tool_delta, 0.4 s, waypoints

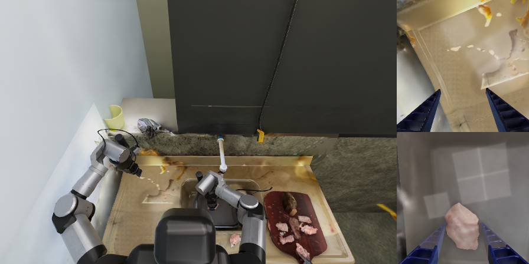R 119 1203 526, 25 97 1, 3 0 -100, 57. L -341 954 591, 7 97 23, 95 1 -32, 76. Camera 1123, 1 72 69, 100 -2 0

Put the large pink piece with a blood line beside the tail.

R500500501500500501486 L500500500500500500499
